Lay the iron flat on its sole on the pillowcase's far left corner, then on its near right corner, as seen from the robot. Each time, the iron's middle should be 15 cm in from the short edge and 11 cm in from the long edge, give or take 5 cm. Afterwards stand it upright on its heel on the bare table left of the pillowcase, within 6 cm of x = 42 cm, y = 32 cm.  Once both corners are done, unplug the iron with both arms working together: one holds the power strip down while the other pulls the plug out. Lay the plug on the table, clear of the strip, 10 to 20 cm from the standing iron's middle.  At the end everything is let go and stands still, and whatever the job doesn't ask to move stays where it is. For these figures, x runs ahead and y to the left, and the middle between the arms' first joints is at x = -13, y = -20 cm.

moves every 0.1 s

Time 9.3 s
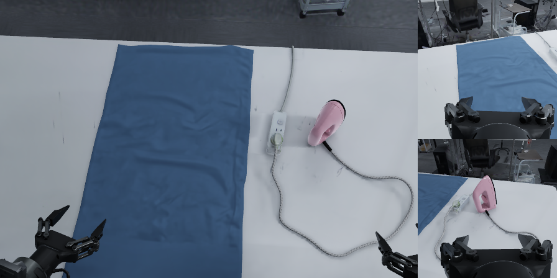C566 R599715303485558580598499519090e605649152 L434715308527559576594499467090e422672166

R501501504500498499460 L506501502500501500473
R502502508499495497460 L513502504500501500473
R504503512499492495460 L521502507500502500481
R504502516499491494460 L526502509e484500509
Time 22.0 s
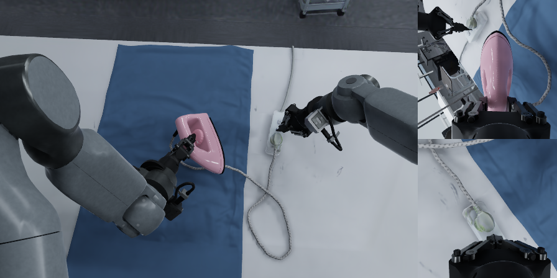C566 R547760380461590518436459565000e608635300 L486728361530557577437572471033e442601314

R504509492 L478497534506499516490
R504509492 L480497534505500516490
R504509492 L481497534504500516490
R504509492 L479497535504500515490
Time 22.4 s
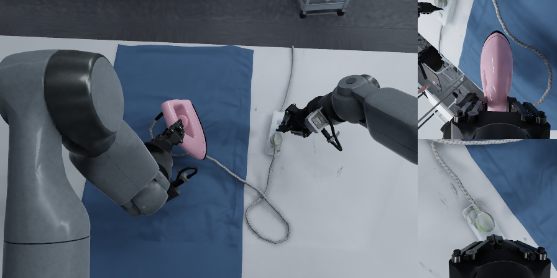C566 R547760380461590518436459565000e608635300 L477729372516559579422557473033e457597314

R504509492 L480496536504500515490
R504509492 L479497536503500516490
R504509492 L481497536502500515490e507501500
R504509492 L479497536501500515490
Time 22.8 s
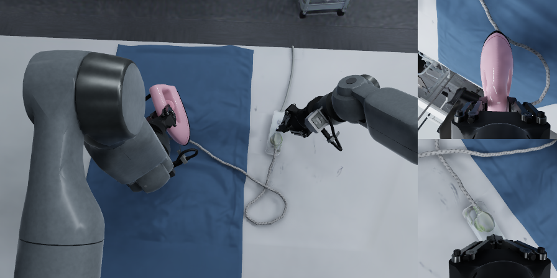C566 R547760380461590518436459565000e608635300 L468730384502561579412538472033e463598314

R504509492 L479498535500500515490
R504509492 L480498536500499514490e495507503
R504509492 L481499536499498513490e495509503
R504509492 L482501536498496510490
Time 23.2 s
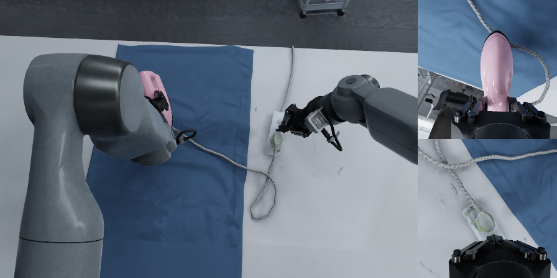C566 R547760380461590518436459565000e608635300 L459732395488564576407519469033e462601315

R504509492 L484502537497495509490
R504509492 L485503539497494508490e496518505
R504509492 L486503540497493506490e492522506
R504509492 L488506539497491503490
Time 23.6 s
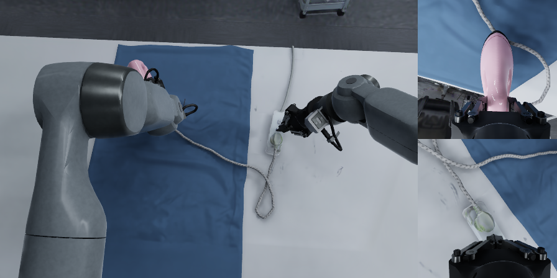C566 R547760380461590518436459565000e608635300 L452736407474569568409506459033e461609317

R504509492 L489506539497489502490
R504509492 L490507539497489502490e491538506
R504509492 L492505538498490501490e487541505
R504509492 L493501529500492499490
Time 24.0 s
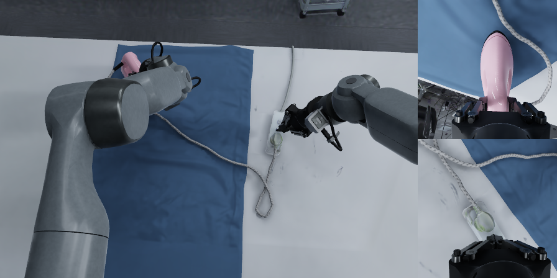C566 R547760380461590518436459565000e608635300 L448741419463573558416500446033e459623319

R504509492 L495502522501496500490
R504509492 L496506517500497500490
R504509492 L496509513e491528499
R504509492 L497505513501498500490e489525499
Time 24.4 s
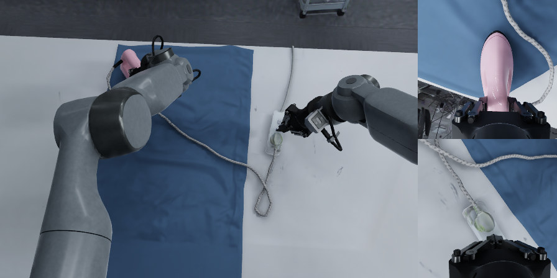C566 R547760380461590518436459565000e608635300 L447745423461574555417499444033e459632319

R504509492 L496503510501497499490
R504509492 L498502508
R504509492 L498501506
R504509492 L499501504
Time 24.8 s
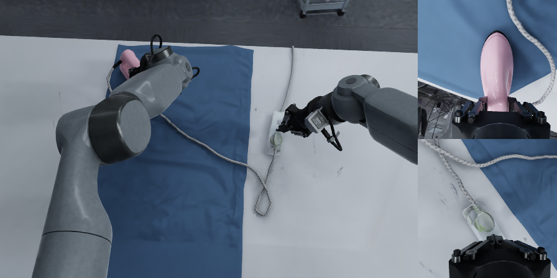C566 R547760380461590518436459565000e608635300 L446747425461574555419500442033e457637319

R504509492 L500502502e492509499
R504509492 L500504500e491510499
R504509492 L500506499
R504509492 L500505498
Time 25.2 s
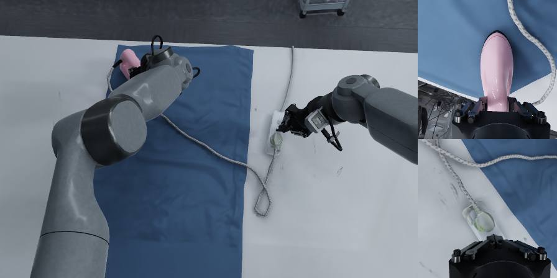C566 R547760380461590518436459565000e608635300 L446747426460573556419500442033e455639318

R504509492 L500504498
R504509492 L500504498
R504509492 L500504498
R504509492 L500504498
R504509492 L500504498
R504509492 L500504498
R504509492 L500504498
R504509492 L500503498
R504509492 L500490498
R504509492 L500478499
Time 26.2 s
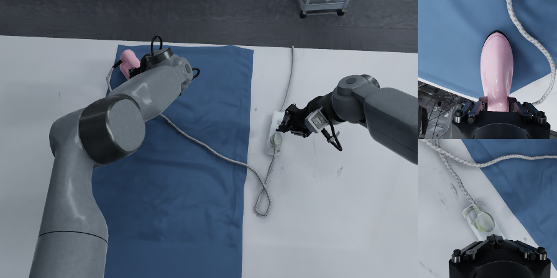C566 R547760380461590518436459565000e608635300 L446747424461574555419500442033e454637319

R504509492 L504468493
R504509492 L507461491
R504509492 L510465483502502500490e473463499
R504509492 L512473476501504500490e469469497
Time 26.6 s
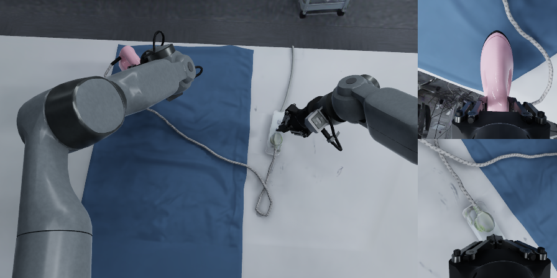C566 R547760380461590518436459565000e608635300 L448736418461573556418499443033e448624319

R504509492 L515484469500505499490
R504509492 L520487469500508500490
R504509492 L518491469500510500490
R504509492 L514493469501510500490e476485494
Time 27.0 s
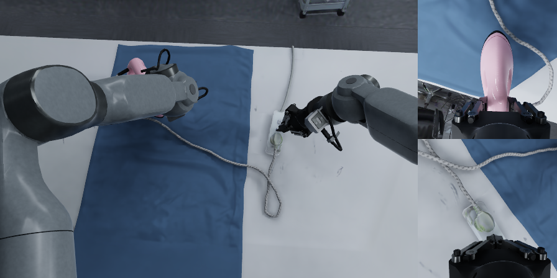C566 R547760380461590518436459565000e608635300 L455733405468573560412499453033e440614317

R504509492 L513495469501510500490e475489493
R504509492 L516496467500510499490
R504509492 L519494469501510499490
R504509492 L516493470501510500490
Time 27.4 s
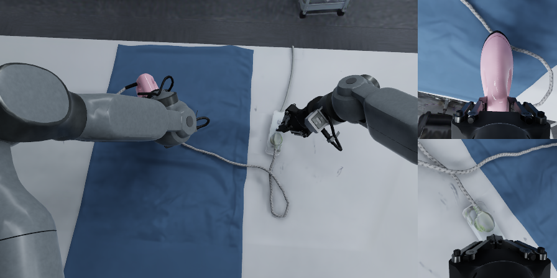C566 R547760380461590518436459565000e608635300 L461733392477574564406500466033e433610315

R504509492 L515495469501510500490e485493494
R504509492 L515495469501510500490e483496494
R504509492 L515496468500510499490
R504509492 L517495467500510500490
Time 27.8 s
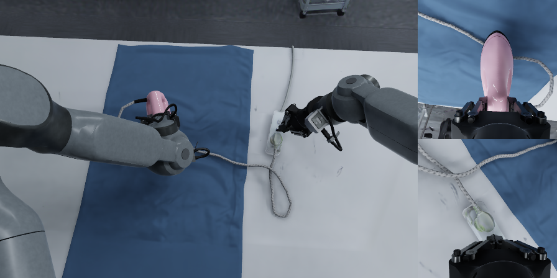C566 R547760380461590518436459565000e608635300 L467733378486574566402500480033e428609313

R504509492 L515494469501510500490
R504509492 L516495469501510500490e488500496
R504509492 L516496469501510500490e484504496
R504509492 L516497468500509499490
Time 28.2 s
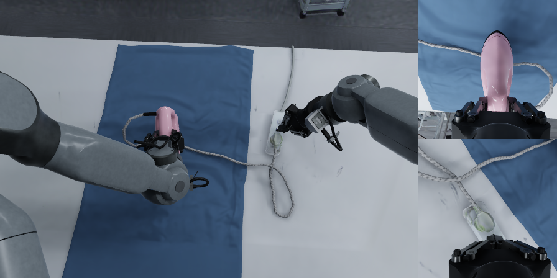C566 R547760380461590518436459565000e608635300 L473732365496574568400499494033e425608311

R504509492 L518497466500510499490
R504509492 L516496468501510500490e489505497
R504509492 L516496468501510500490e484510496
R504509492 L516498467500509499490
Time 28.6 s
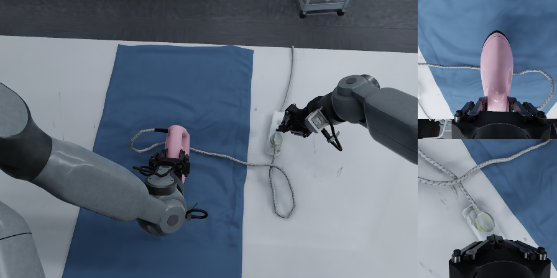C566 R547760380461590518436459565000e608635300 L480732352505573568400499508033e421611310

R504509492 L517498466500510499490
R504509492 L516497467500510500490e489511497
R504509492 L515497467500510500490e483517496
R504509492 L516498467500509499490
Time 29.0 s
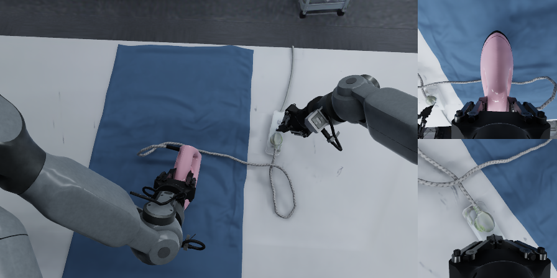C566 R547760380461590518436459565000e608635300 L486732338515573566403499522033e418615310

R504509492 L518498466500510499490
R504509492 L516499466500510499490e492518498
R504509492 L515504467500508499490e488529497
R504509492 L513509467500506499490
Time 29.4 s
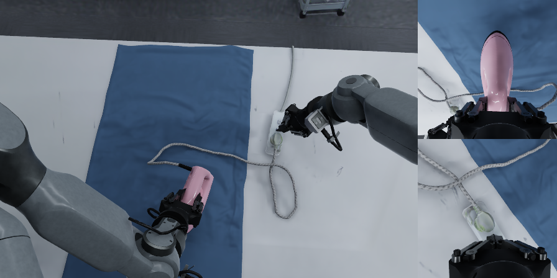C566 R547760380461590518436459565000e608635300 L492733325523573564406500534033e417623310

R504509492 L514514471500505499490
R504509492 L511517476e498539498
R504509492 L507514484e486538492
R504509492 L504512492
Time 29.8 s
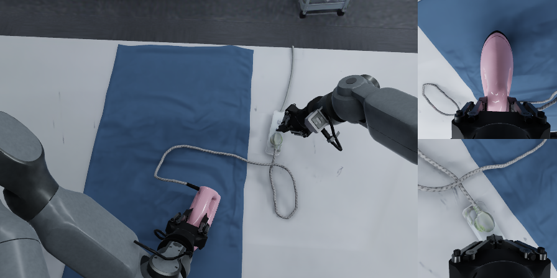C566 R547760380461590518436459565000e608635300 L495740315525574563407500538033e417636309

R504509492 L505511496
R504509492 L504511498e489524490
R504509492 L504509498e482525486
R504509492 L501507500
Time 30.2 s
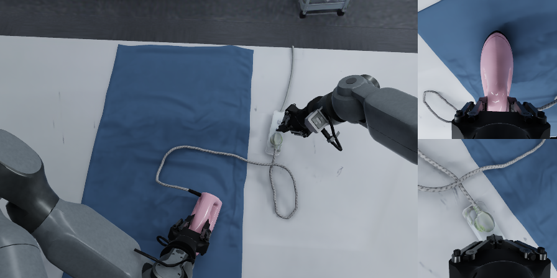C566 R547760380461590518436459565000e608635300 L496745313525574562407500538033e414645306

R504509492 L503504501
R504509492 L503503502e490511491
R504509492 L503503503e487513489
R504509492 L501502503
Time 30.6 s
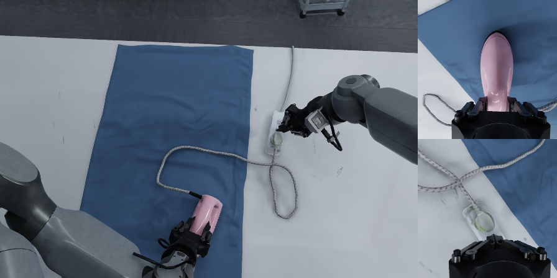C566 R547760380461590518436459565000e608635300 L496747313525574563407500537033e411649303

R504509492 L501501503
R504509492 L501503502
R504509492 L500503502e493506494
R504509492 L500502502e493505494
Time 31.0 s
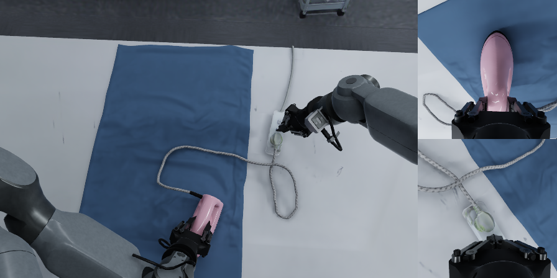C566 R547760380461590518436459565000e608635300 L497747313526573563407500537033e410651302

R504509492 L500502502
R504509492 L500501502
R504509492 L500501502
R504509492 L500501502
R504509492 L500501502
R504509492 L500501502
R504509492 L499494502
R504509492 L499487501
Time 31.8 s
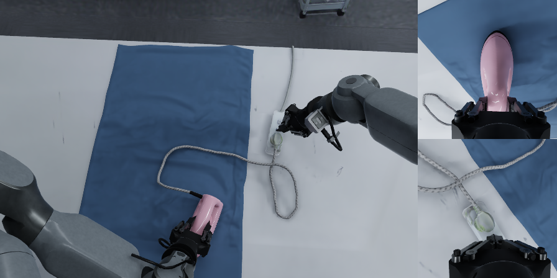C566 R547760380461590518436459565000e608635300 L496747313525574563407500537033e408651300

R504509492 L497478503500498498490
R504509492 L498471507501496494490e476490486
R504509492 L494472512500492488490e464493474
R504509492 L490477513499489484490
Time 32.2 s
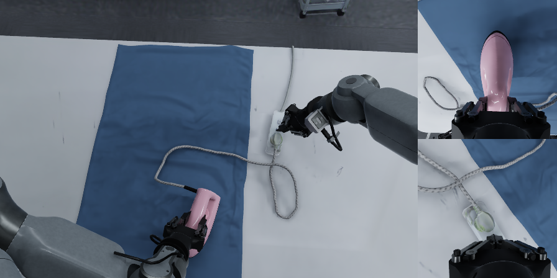C566 R547760380461590518436459565000e608635300 L493738315528571564405511530033e399647294

R504509492 L486481514499487484490
R504509492 L487481515499488484490
R504509492 L488480515499488483490e464498456
R504509492 L486480517499488483490e465499452
